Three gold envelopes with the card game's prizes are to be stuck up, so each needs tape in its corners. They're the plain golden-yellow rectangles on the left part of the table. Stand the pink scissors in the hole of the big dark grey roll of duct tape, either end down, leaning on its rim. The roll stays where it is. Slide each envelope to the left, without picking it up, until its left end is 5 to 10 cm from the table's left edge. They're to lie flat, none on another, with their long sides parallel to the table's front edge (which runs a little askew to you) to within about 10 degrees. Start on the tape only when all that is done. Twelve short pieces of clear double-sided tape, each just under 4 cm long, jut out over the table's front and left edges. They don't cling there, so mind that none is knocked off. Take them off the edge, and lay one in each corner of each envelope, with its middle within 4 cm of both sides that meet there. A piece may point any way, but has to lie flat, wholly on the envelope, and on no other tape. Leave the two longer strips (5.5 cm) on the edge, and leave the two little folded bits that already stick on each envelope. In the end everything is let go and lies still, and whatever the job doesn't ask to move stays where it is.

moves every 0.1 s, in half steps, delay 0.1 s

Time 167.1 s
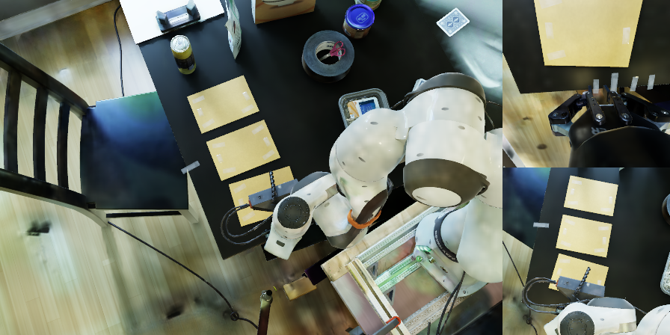C575 R518844291501600500594499534030e571682308

hold
hold
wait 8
R502502499
R503506501
R503508501
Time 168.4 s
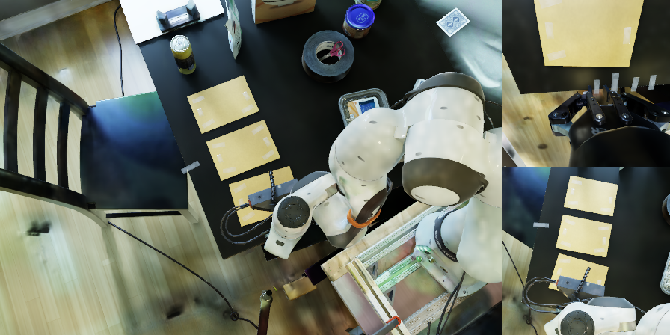C575 R517844292501600500594499534030e571682308

R501512502
R500512500
R499512498
R497510499
R496508500
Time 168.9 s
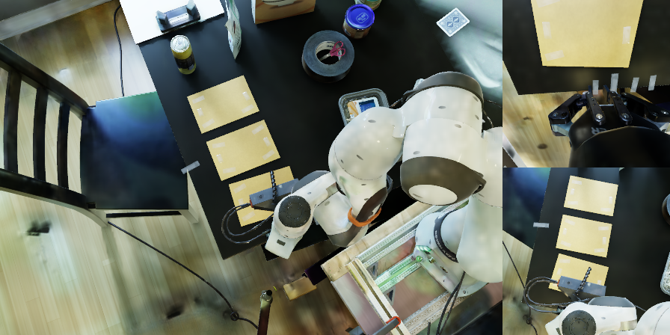C575 R518845292501600499594499534030e571683309

R496506500
R495506498
R497504497
R497504497
hold
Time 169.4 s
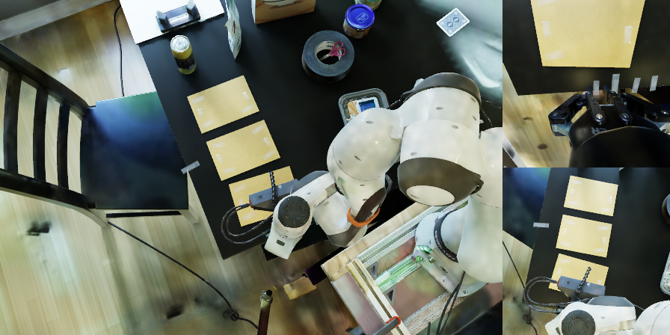C575 R518846292501600500594499534030e570683309

hold
hold
hold
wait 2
R502498499501500502479
R502498499501500502479
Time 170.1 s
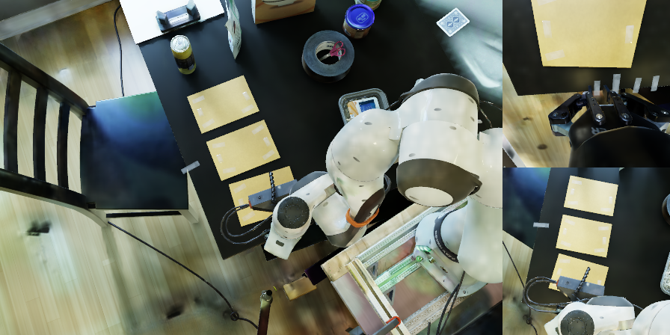C575 R517846292501600500594499534029e569684308

R503498501500500500482
R504498500500500500492
R504498500
R504498500
R504498500
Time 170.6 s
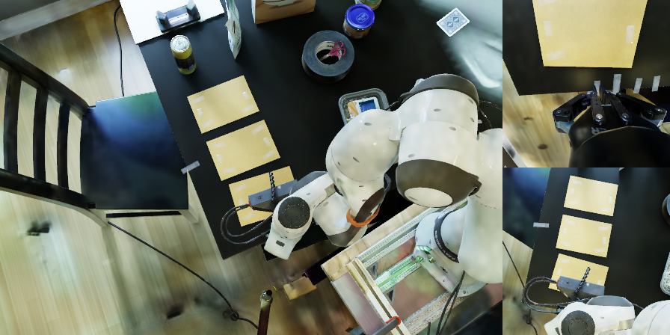C575 R517846291500600500594500534013e570683308

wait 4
R503484501
R503470501
R502456506500514500490
R502446512500530500490
R506448534502558499490
R510452550503580497490
R515464561503596497490
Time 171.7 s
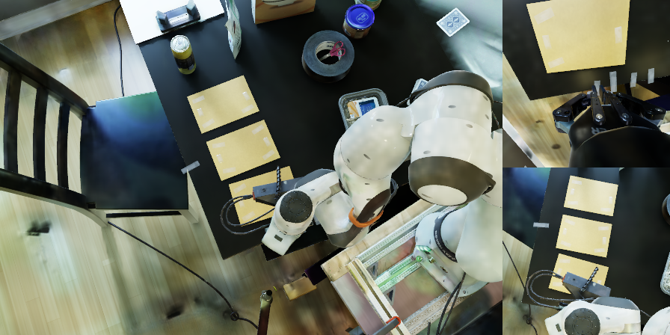C575 R517841292499600498598501521013e573680308

R516474565503604497490
R517484566502606495490
R515490567503608497490
R511502562501608497490
R509512557501608497490
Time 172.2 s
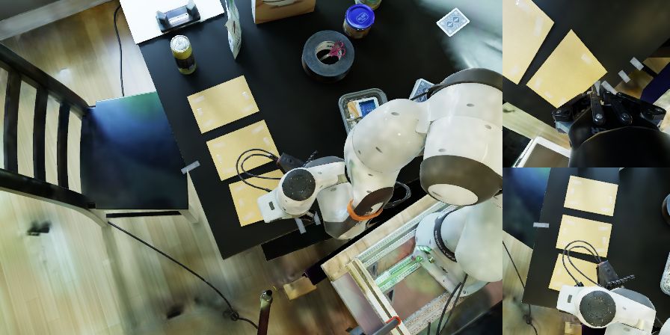C575 R520838306500600499587500451013e577677307

R503522535500590500490
R497532516500570500490
R496536500498544501490
R495536491497524499490
R493528494497512499490
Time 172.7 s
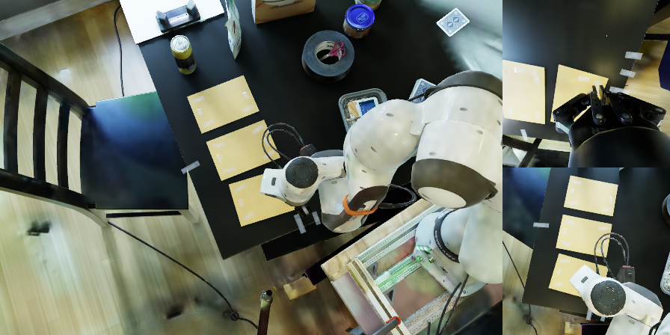C575 R522841313499600500555501417013e575678307

R490520497499506498490
R487512501
R485510499
R487510499
R487510499
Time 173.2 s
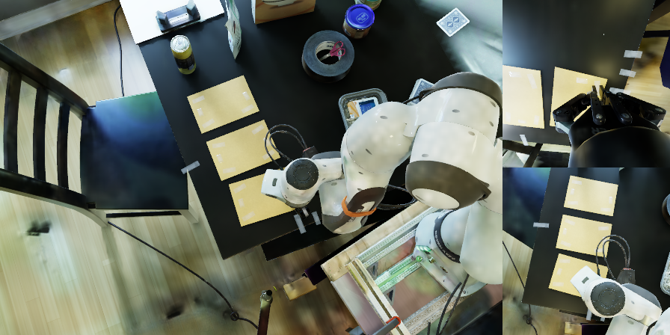C575 R522843312500600500553500415013e574680307

R489510500
R494508500
R498506501
hold
hold
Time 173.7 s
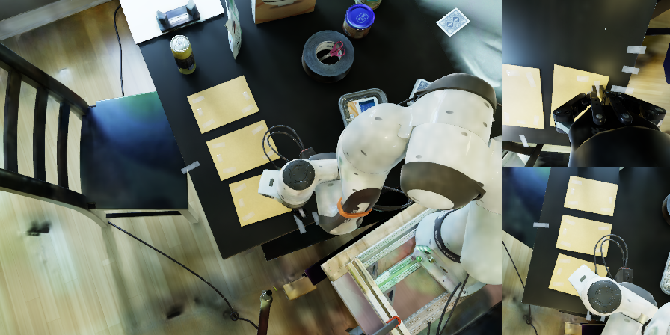C575 R521844312500600500552500414013e572681307

R503498501
R503496501
R503496501
R503496501
R503496501
R503496501
R503496501
R503496501
R500496500
R500496500
R500496500
R500496500
hold
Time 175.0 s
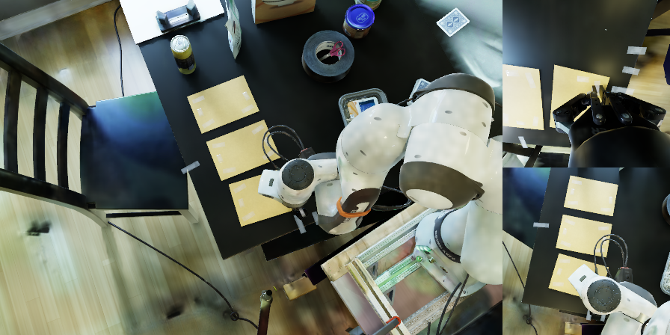C575 R521845312500600500552500414013e572681307

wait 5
R503502497
R503504497
R503504497498502501514
R502504499498502501511
R502504499498502501511
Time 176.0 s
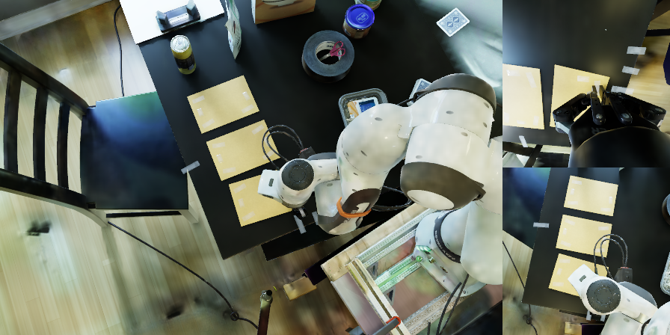C575 R521844312500600500552500415013e572681307

hold
hold
hold
hold
hold
hold
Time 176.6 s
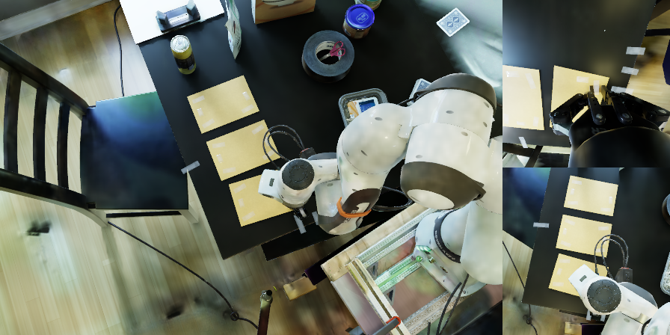C575 R521844312501600500551500414024e572681307

hold
hold
R497488499
R497474499
R507462495501480502500
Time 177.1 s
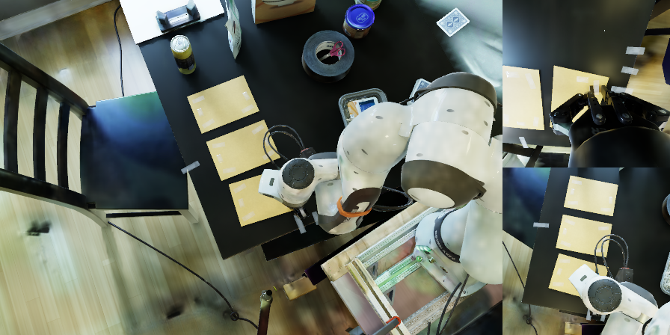C575 R521844312500600499551499414024e573680307

R517450494503462501500
R541452484504430499507
R560458477506406498507
R573468472506390498505
R577478473506384498500
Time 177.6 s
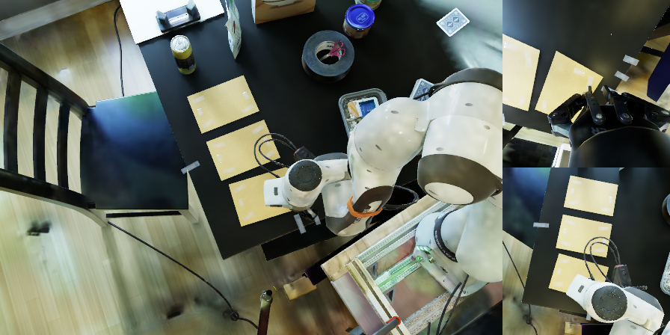C575 R524839308499600497578499438031e578677308

R575486472504380500500
R570492471505378502500
R555508475503388503500
R542520480501396504500
R522526490501430504500
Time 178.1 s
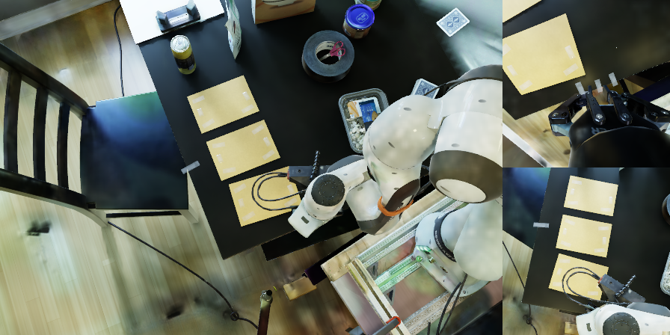C575 R538840301502600499600498508030e581675308

R504528494500460504500
R495524498499482503500
R488518502499492503500
R486512503
R486508503
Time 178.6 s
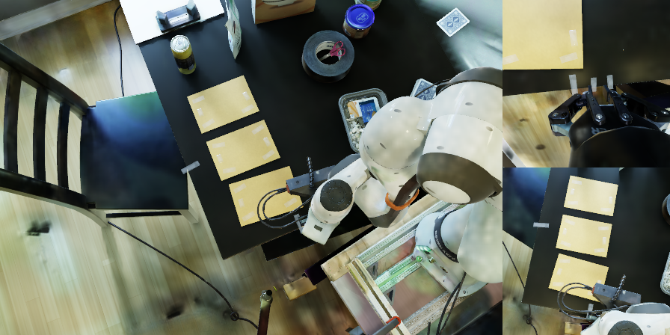C575 R541843300502600499595498531030e578677308

R486506503
R488504502
R491504504
R494504500
R496502500
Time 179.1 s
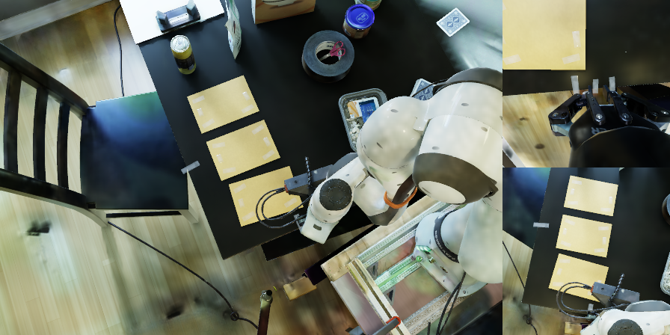C575 R540844300501600499595500532030e577678308

hold
hold
hold
hold
R502502499
R502506499500502500500
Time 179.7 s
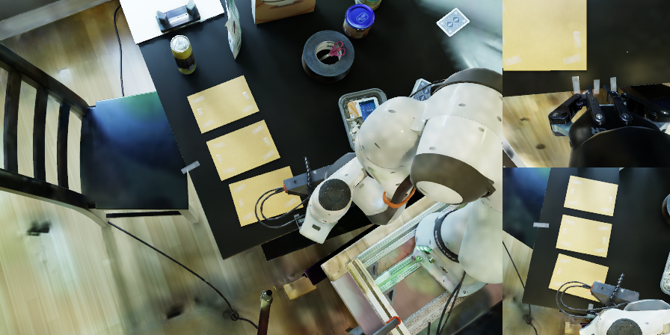C575 R540844300501600499595500531030e576678308

R502508499
R500510500
R498510501
R498510501
R498508501
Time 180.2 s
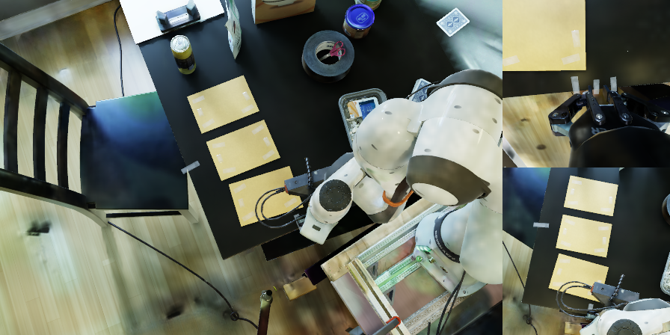C575 R540845300501600499595500531030e575679308

R500504500
hold
hold
hold
R498500501501500502479
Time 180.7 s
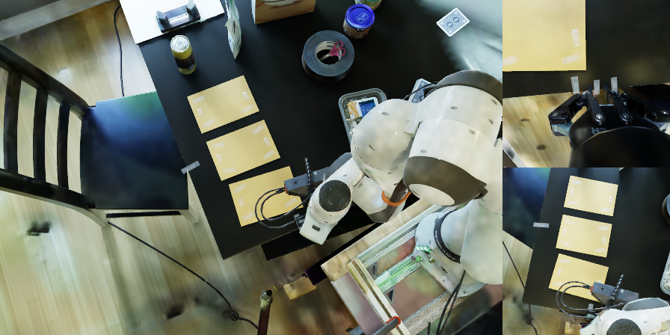C575 R540846300501600499595500531030e574679308

R498500501500500500479
R500502500500500500482
R500502500500500500492
hold
hold
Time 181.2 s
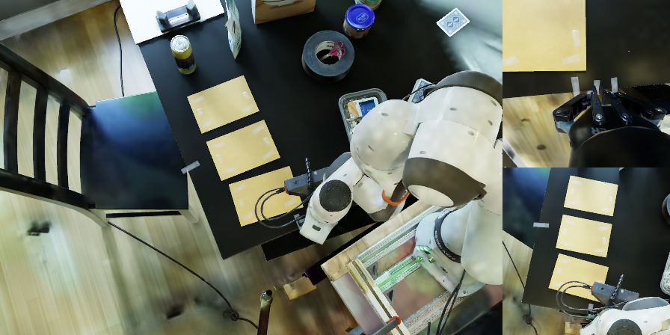C575 R540846300500600499595500531013e574680307

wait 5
R500488500
R500474500
R493458509500514500490
R491444521502526499490
R477442558505558496490
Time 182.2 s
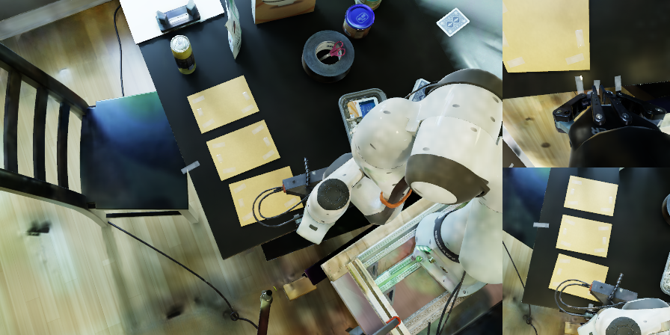C575 R537844299499600497597502526013e576679309

R467446587507584495490
R454460605504600494490
R445472609504610494500
R439486604502612495507
R436494595500612494507
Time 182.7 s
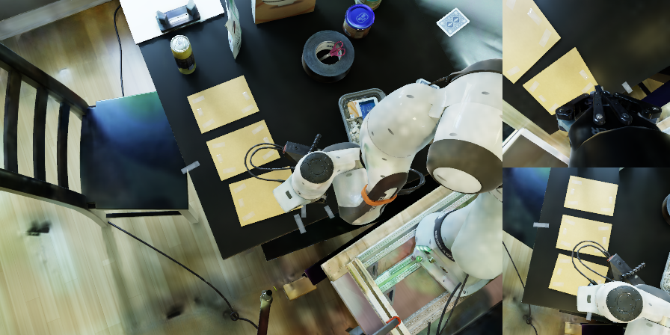C575 R526837316497600499595502470003e582676311

R500500500500500500506
R500500500500500500500
R517502487
R508496499
R506496500
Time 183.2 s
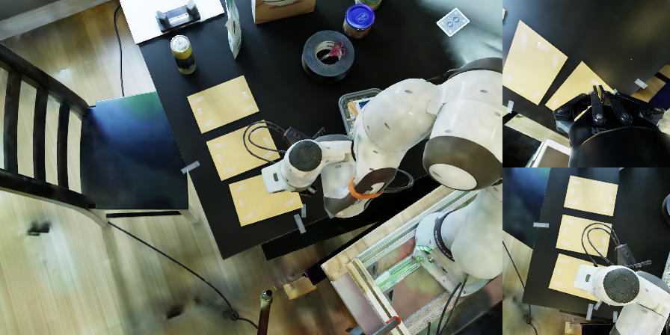C575 R521837321497600501587503451010e582677313

R506496500
R515494488499492498517
R524492474499482498517
R541492450499458496515
R555492432499436496505
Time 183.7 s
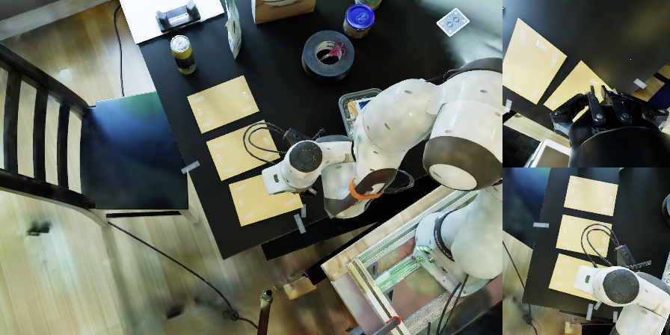C575 R522837320497600500589502454024e581677312

R560498432500430496500
R559506441501430497500
R544514464501444497500
R529522480502456499500
R517522494502472499500
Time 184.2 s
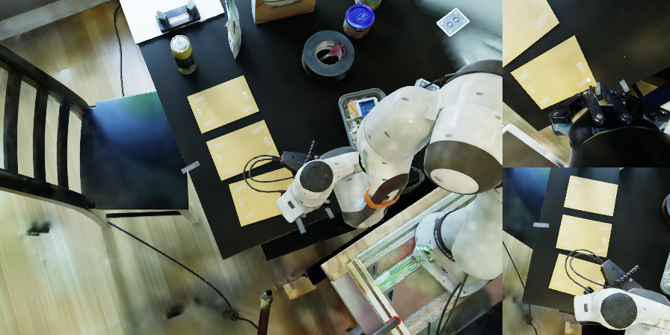C575 R530840309500600499599500490027e581677311

R510524498500482500500
R506518498499490498500
R501512502500494500500
R499506503
hold
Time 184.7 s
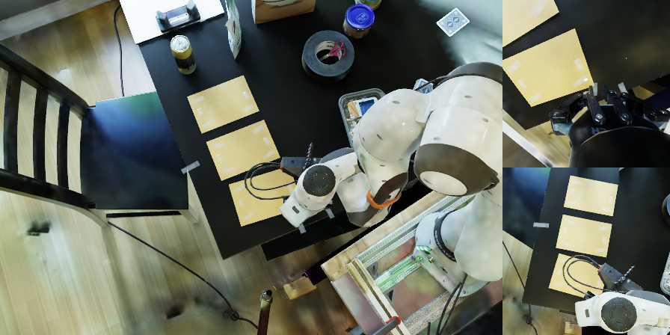C575 R531843308500600499600500498027e578678311

hold
hold
hold
R498506501500494500500
R494510500500490500500
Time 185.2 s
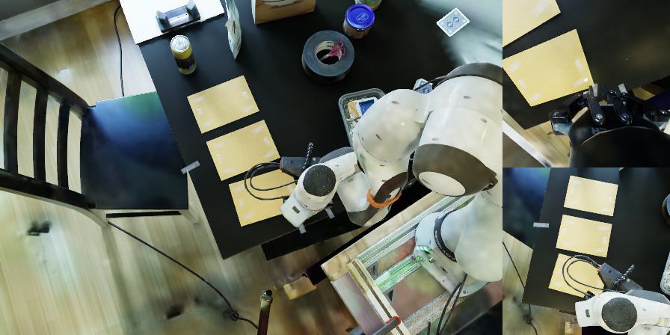C575 R531843308500600500600500499027e578678311

R494512500500492500500
R496514500
R498512501
R500510500
R500506500
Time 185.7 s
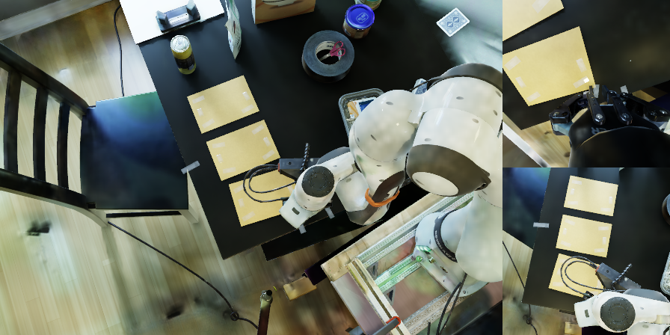C575 R531845308500600500600500503027e576680311

hold
hold
hold
hold
R500500500500500500483
R500500500500500500483
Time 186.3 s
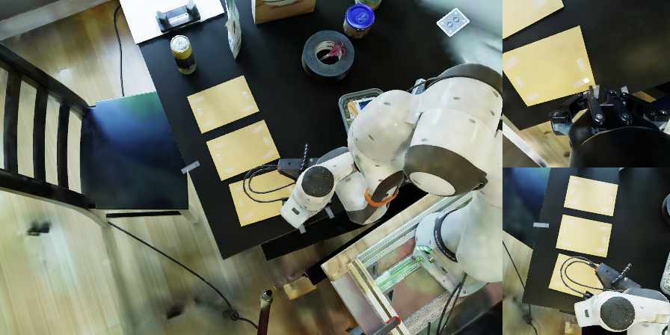C575 R531845308500600500600500503026e575680311

R500500500500500500485
R500500500500502500495
hold
hold
hold
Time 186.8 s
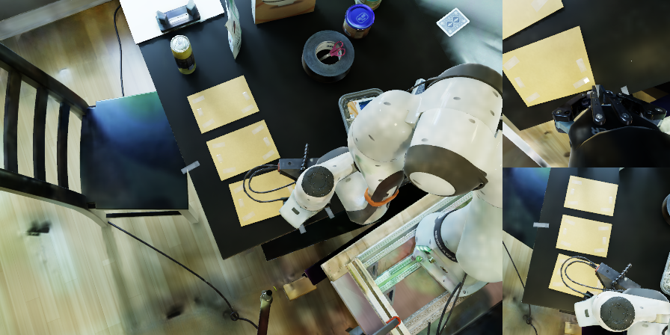C575 R531845308500600500600500503013e575680312

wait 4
R500486500
R500472500
R493458511500514500490
R492444524499528498490
R484446560500558496490
R479452585502582495490
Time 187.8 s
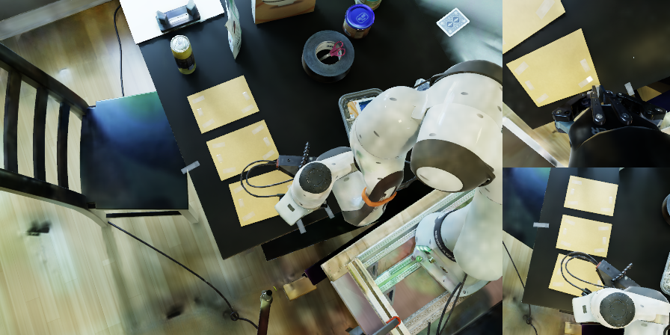C575 R528843308498600498600502496013e577679313

R472466601504598494490
R464480601502608493490
R464494591500602494490
R467508581500596494490
R478528555498578494490
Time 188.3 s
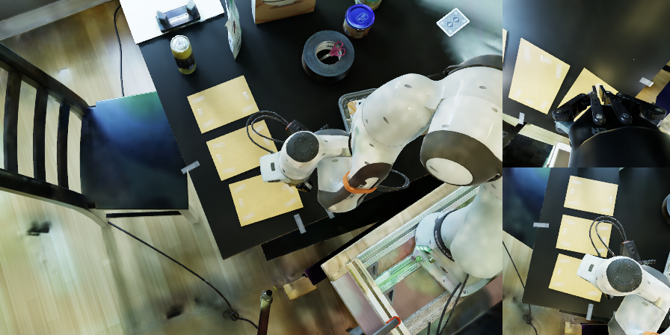C575 R520837326497600500580502440013e581678314

R489544532497562493490
R495546510495538493490
R499540498495520493490
R500524496496510495490
R500512496497506497490
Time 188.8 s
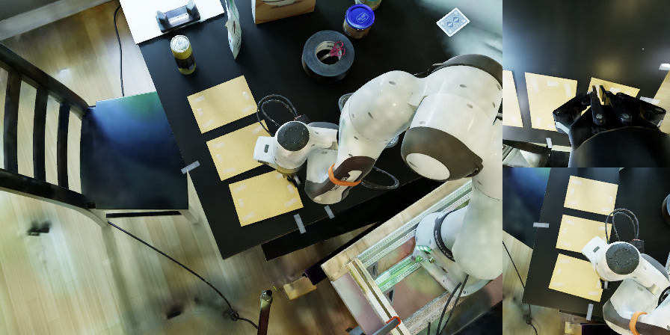C575 R517843334499600500553501415013e576683317

R501504497
hold
R503500497
R502500495
R504500494
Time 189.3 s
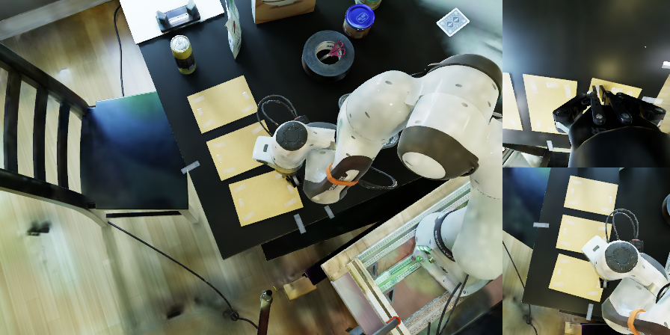C575 R517844334499600500552500414013e575684318

R505500496
R505500496
R506500498
R506500500
R504500500
